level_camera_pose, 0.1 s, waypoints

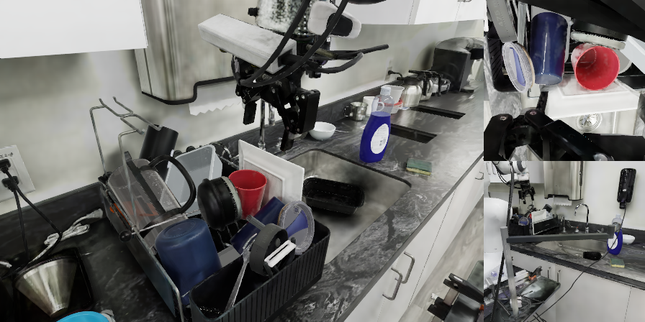R 38 181 436, -13 98 15, -63 -20 75, 88. Camera 640, -1 46 89, 100 2 0
R509545359487598515437480575088

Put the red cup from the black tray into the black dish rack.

R510546359487598515437480575088
